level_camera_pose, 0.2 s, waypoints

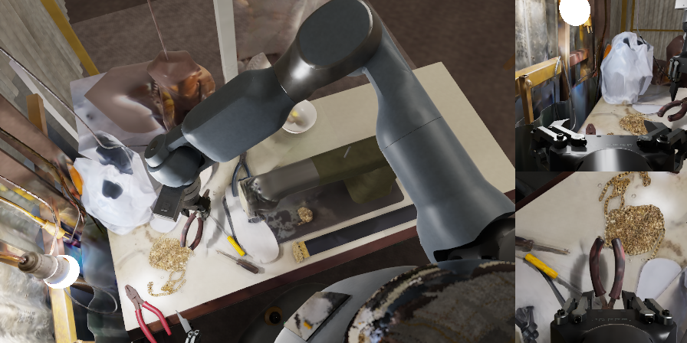R -156 885 259, -1 100 -7, -97 1 25, 39. L -218 827 5, -55 30 78, 82 0 58, 103. Camera 939, 0 92 40, 100 0 0
R461721315499600493403501525039 L446707251445530578582500558103

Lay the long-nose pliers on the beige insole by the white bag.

R458721324498600494406500533000
